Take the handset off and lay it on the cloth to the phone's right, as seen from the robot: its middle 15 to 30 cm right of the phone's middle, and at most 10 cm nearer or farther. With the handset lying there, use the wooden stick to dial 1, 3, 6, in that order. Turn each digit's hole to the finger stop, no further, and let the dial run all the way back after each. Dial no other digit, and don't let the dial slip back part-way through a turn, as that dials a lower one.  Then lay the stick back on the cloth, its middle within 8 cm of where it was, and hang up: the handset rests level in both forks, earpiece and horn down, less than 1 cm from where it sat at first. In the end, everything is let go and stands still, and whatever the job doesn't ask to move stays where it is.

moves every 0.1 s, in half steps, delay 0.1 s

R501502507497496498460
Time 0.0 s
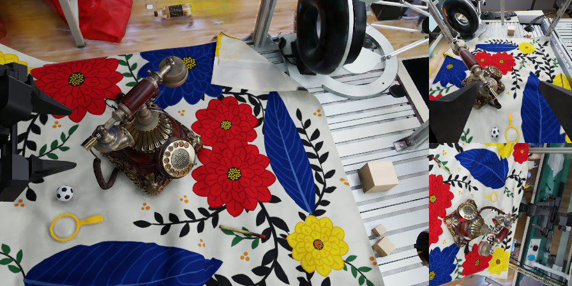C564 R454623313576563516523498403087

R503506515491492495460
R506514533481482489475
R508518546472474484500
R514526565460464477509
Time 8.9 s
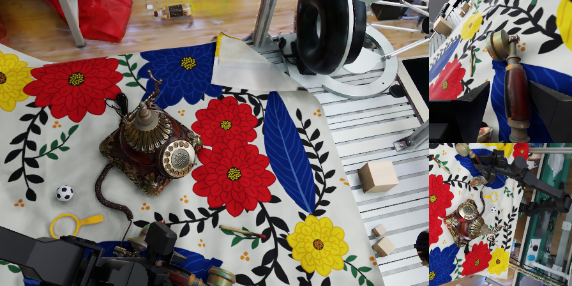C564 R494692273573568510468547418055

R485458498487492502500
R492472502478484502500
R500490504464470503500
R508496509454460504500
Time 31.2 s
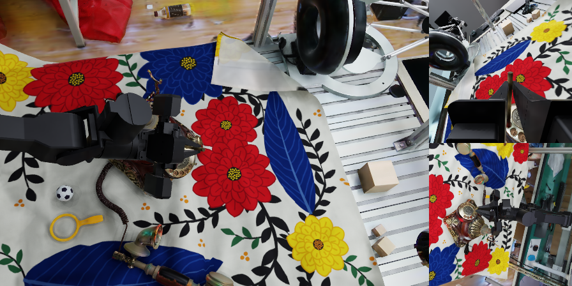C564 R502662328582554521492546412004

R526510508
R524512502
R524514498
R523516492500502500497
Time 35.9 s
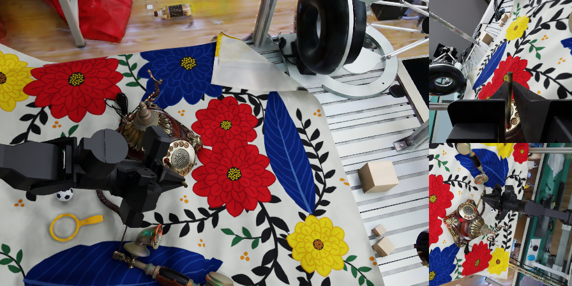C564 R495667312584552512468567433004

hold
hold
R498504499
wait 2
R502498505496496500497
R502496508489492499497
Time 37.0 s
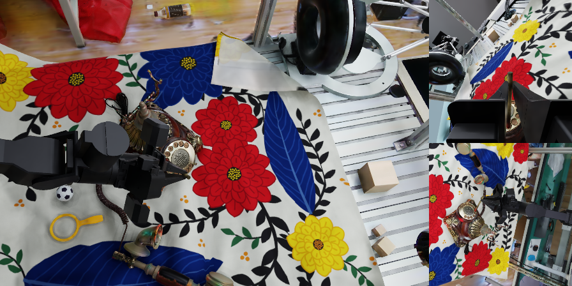C564 R496664316585551514480556419004

R505482524482484495497
R507484525490490497497
R508484527497492498497
R509486528501494498497
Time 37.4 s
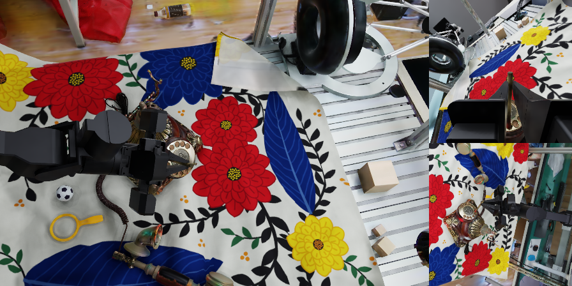C564 R496662319585551516489546412004

R515488527503494499497
R519492527
R520496525503496499497
R521498523
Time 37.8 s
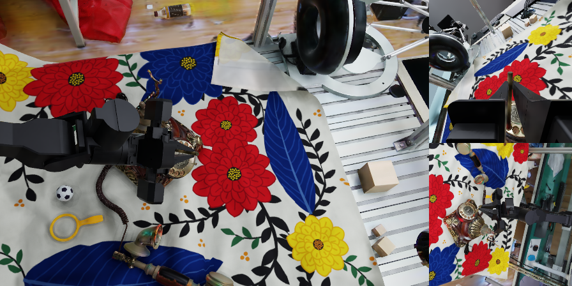C564 R499661325584551520493546412004

R523502520503496499497
R526504515
R525508509
R524510507
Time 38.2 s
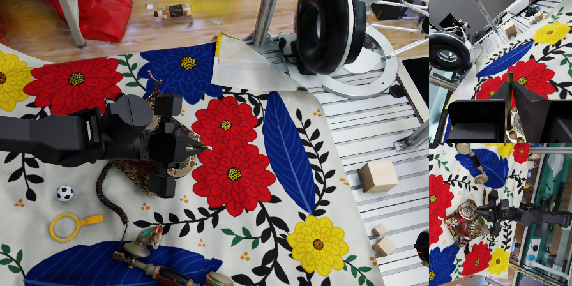C564 R504662329584551522494547412004

R524512502
R522514498501500498497
R521516491501502498497
R519516487501504498497
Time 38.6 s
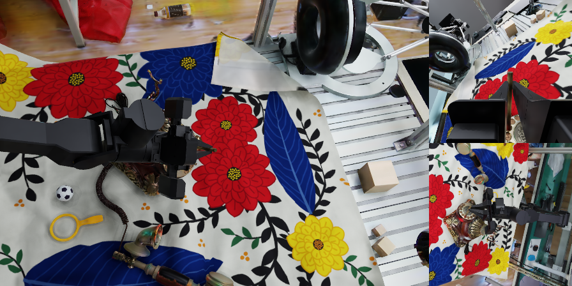C564 R508665329584550522494548412004

R513518485
R511516481500504500497
R506516478500506500497
R502514476
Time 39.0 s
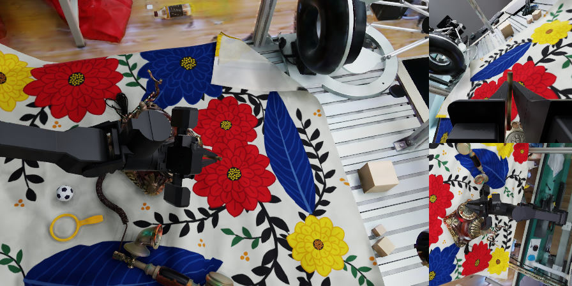C564 R511669326584550520492548413004

R498510478500504500497
R496508482
R498502492
hold
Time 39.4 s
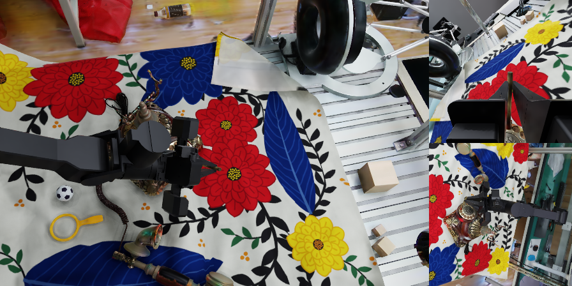C564 R510671322585550518490548413004

hold
hold
R506490494500502500509
R511484492
R515478490497502498500
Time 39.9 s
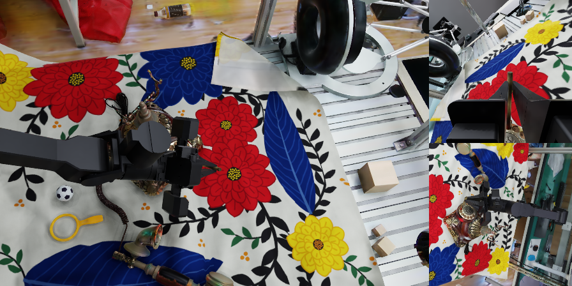C564 R511671321584551518489548413004

R515480486494502499500
R511490488480492503500
R508502491469484503500
R506514485451474505500
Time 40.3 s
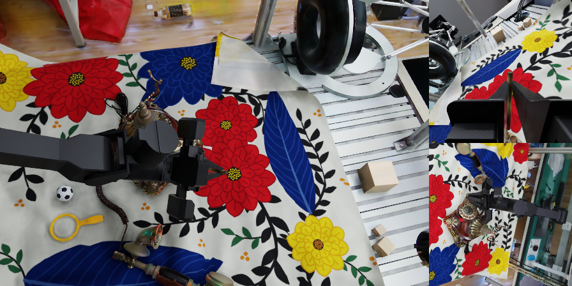C564 R513668318584553514491540409005

R506518481439468507500
R507518476428458510500
R509520475425452511500
R509522475426448513500
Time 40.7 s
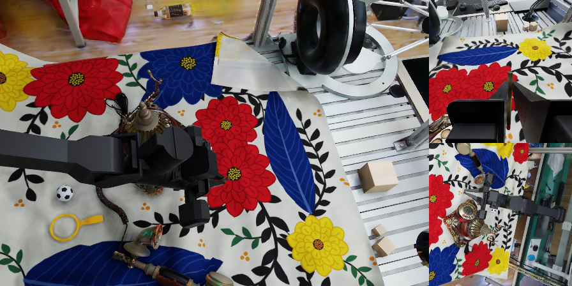C564 R514672314577563510515498401005

R509522475428446514500
R507522476430444514500
R507520479432442510500
R506520481435438509500
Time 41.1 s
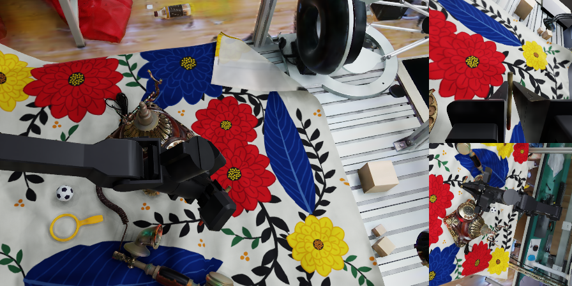C564 R516677309567574505553457427005

R507520483435436509500
R507520483437434510500
R508520486438434509500
R506518485441432508500
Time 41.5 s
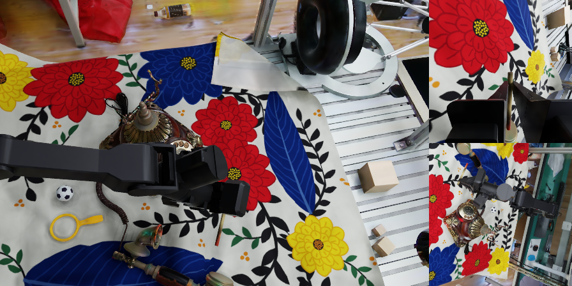C564 R516682305560580501579441481005

R505520487442432509500
R507518488441430511500
R507520488443428512500
R506520490445428513500
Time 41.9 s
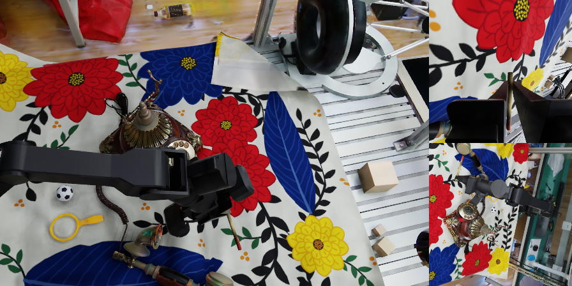C564 R517686302556583497578449535005

R507520488446428511500
R507516488450432511500
R506516490456436512500
R505514491466448511500
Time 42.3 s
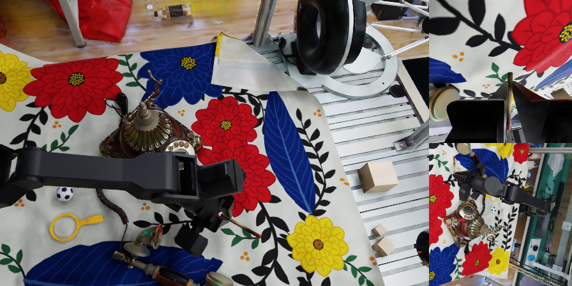C564 R518690299551586493550477584005

R504514493472456509500
R503522495478468506500
R504530497484476505500
R504540500492488502500
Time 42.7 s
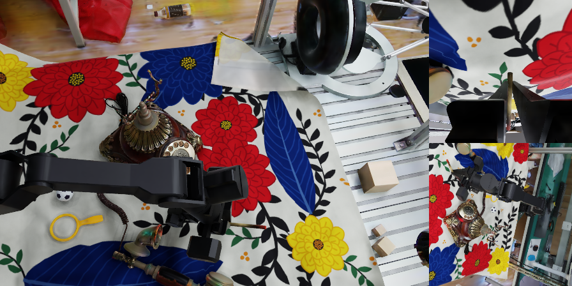C564 R518695297547588491520500598005

R503542502
R503532502
R501524503
R501514503
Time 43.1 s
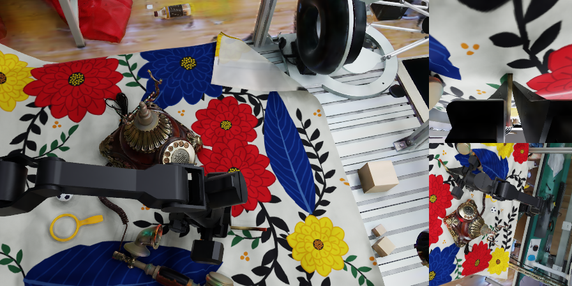C564 R519701297548587490517502599005

R499510502
R498508503
R496508503
R497508501
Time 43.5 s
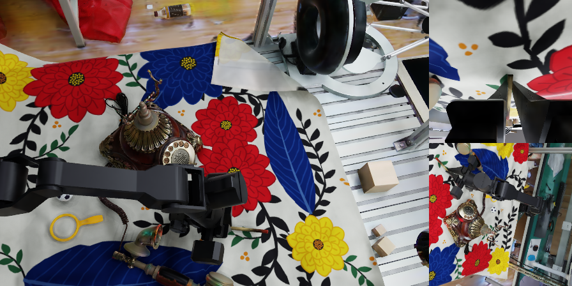C564 R520701297548587490517502599005

R496508503
R498504503
R497506501
hold
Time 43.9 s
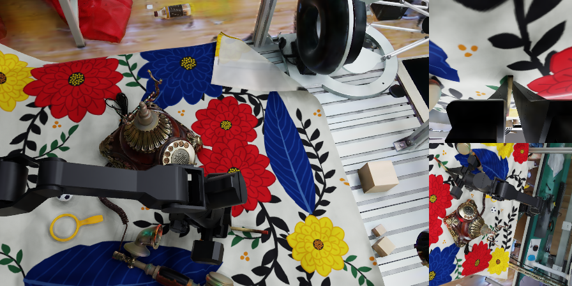C564 R519702297548587490517502599005

hold
hold
R500490500499498502540
R500480500499498502540
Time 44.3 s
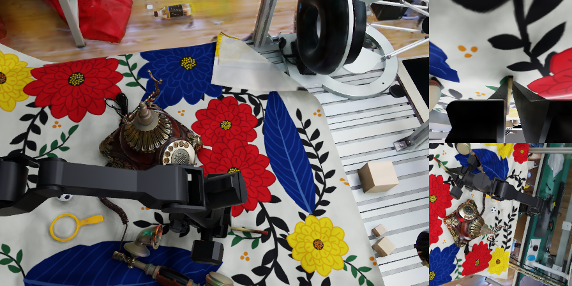C564 R519702297547587490517502598011

R496458500500500500528
R490438506504502497507
R489434496508514493500
R486444488514524492500
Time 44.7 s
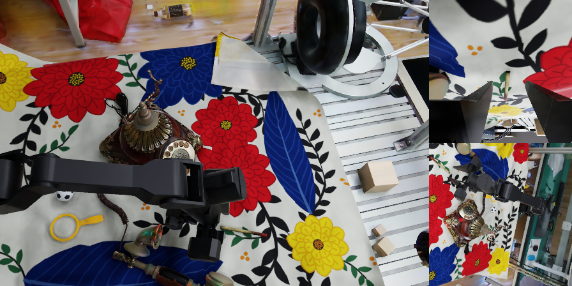C564 R517696297545589491518501598046

R482466479523540492500
R478474474530552492500
R475472467538566489500
R470472464542572487500
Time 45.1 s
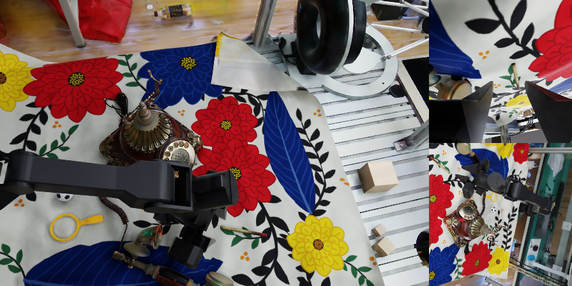C564 R512691293546589491547485587046

R469472462543576485500
R469474462545576486500
R468472463545576486500
R468472463545576486500
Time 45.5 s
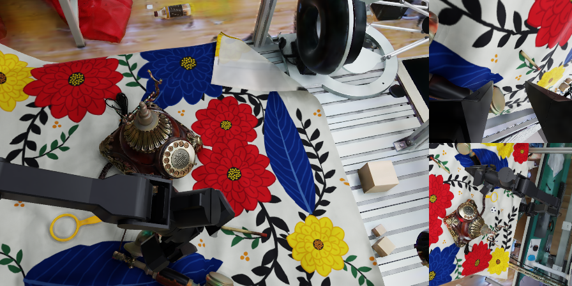C564 R505687286547588491581461544046

R470474464546576484500
R473476466547576485500
R475478470548574484500
R475482472548574484500
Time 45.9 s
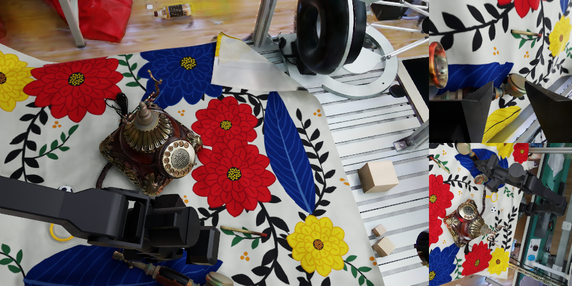C564 R498684279550586492584449483046

R479488477548572484500
R481490480551570483500
R485492482552570481500
R486494485555570480500
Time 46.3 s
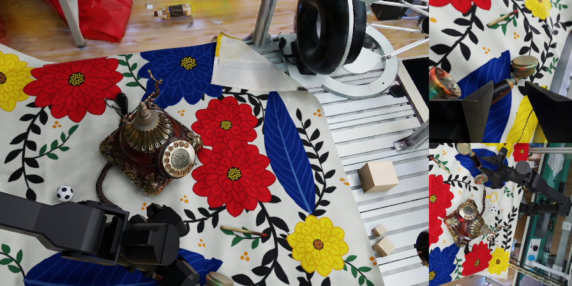C564 R494684275554584493556458429046

R487496486555568480500
R487498486556566481500
R487498486555564483500
R488496489554562482500
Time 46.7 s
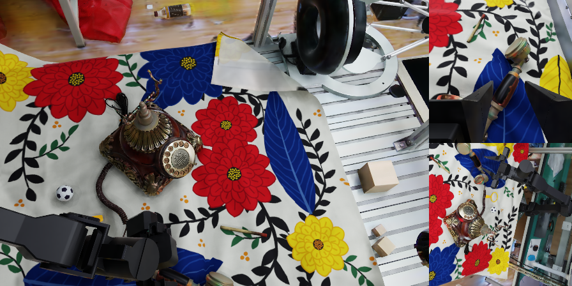C564 R490685272561579496510487401046

R491496488548554484500
R494494490543546485500
R495494493534534489500
R497492494528528491500
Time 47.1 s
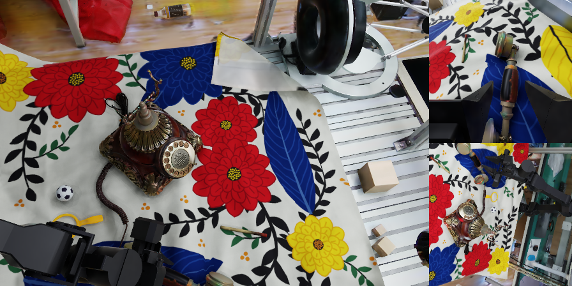C564 R488686270566575497474519405046

R499490497518518492500
R500490496511512492500
R504488497505506496500
R505490496
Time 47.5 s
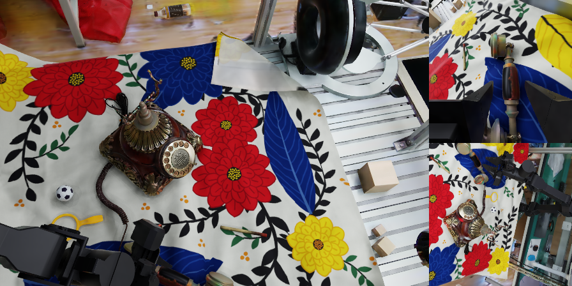C564 R487686270568573498464531412046

R505490498
R505488498
R505488498
R505488496
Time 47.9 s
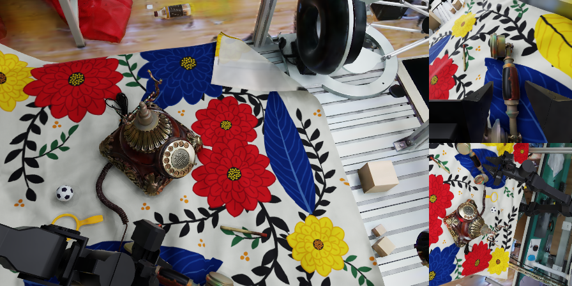C564 R487686270568573498463531412046

R503492499
R502494501
hold
hold
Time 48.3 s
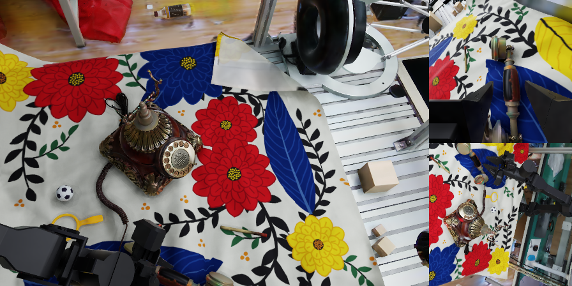C564 R488685269569573497463531412046

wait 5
R504510500501498498500
R512520500
R518536501502500497500
R522548501503500495500
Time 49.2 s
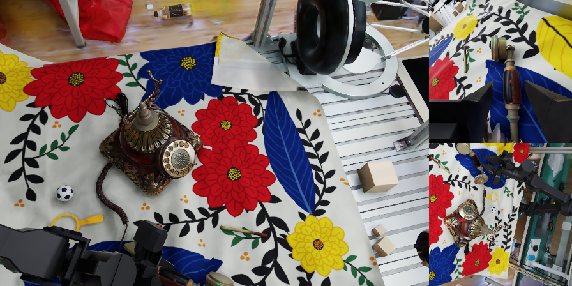C564 R489687269569572498464532412046

R521548500
R521542500
R515530502502498501500
R512522500
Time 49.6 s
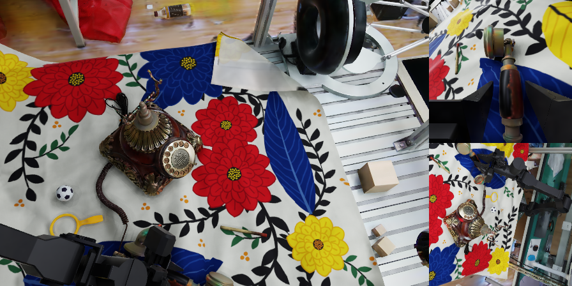C564 R493697269571571499465534413046

R507510499
R502504501
hold
hold
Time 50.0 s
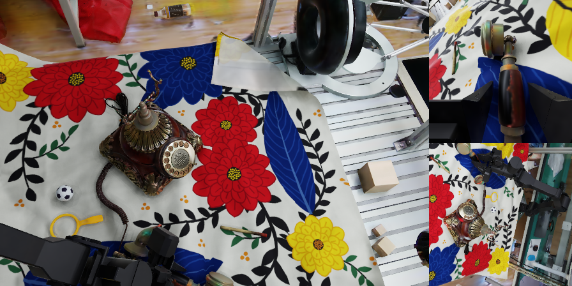C564 R494699269571571500465534413046

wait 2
R502500501500500500460
R502500501500500500460
R501498498498500499469
R500500500500500500471
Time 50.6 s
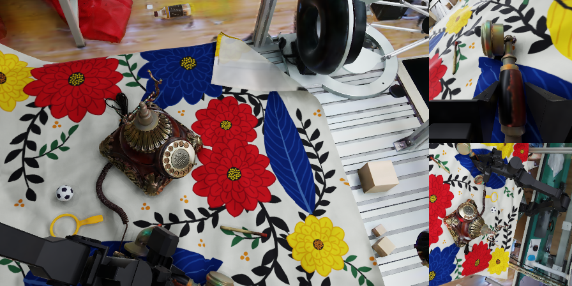C564 R494699270571571500466534413030

R501500498500500500471
R500500500500500500471
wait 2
R500490500
R500478500
R495452509497498498490
R494426515493494496490
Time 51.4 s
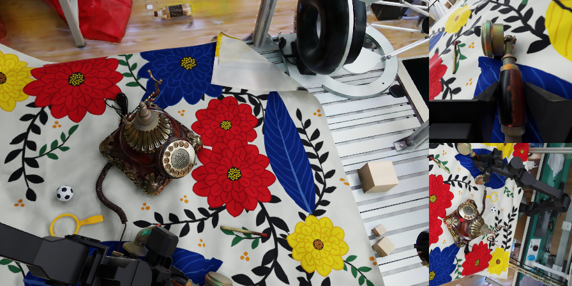C564 R493697270570572500465534413030

R483404539485484494490
R476392555479478493490
R471382568475474491490
R469378572475472491490
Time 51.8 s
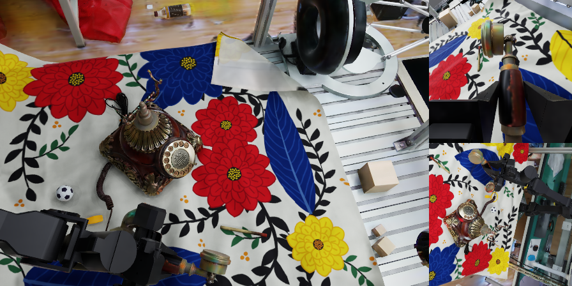C564 R490677278573569500477525406030

R467378571475472488490
R467378571475472488490
R467378575471470486490
R466382582468468484490
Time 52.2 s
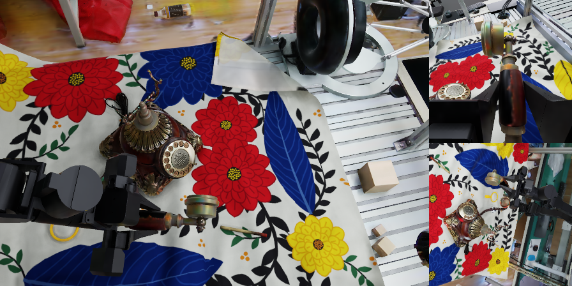C564 R483653293577563504498509400030

R465396595458464476490
R462406605450460470490
R461434618444458461490
R463450624439458454490
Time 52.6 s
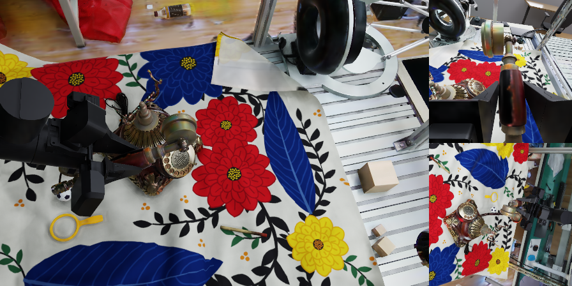C564 R476634313585551509524476406030

R467472624440464455490
R469482620443470454490
R489496597447478472490
R506506575447484488490
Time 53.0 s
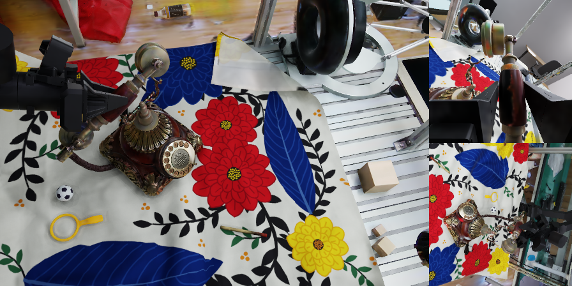C564 R470629338594529516532433433030

R522504542456490501490
R526510524464492507490
R521506507476496510490
R513504505486498508490
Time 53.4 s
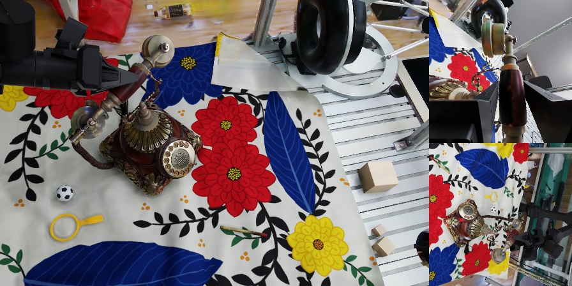C564 R474632346593535514537417458030

R505498503
R502496501
R500494500
hold
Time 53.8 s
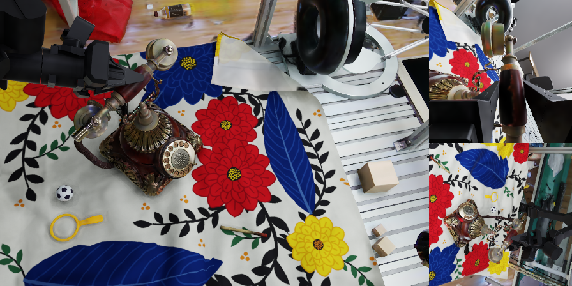C564 R475632346591538513540417462030

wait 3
R501508503
R503518504503498499490
R503534504
R505542503503496504490
R505538503
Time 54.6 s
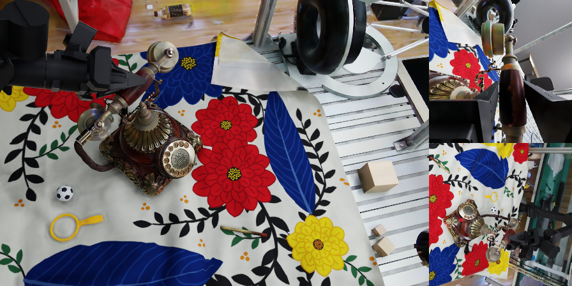C564 R475635347592537514540417461030

R503528502
R501522503
R500520500
R500510500
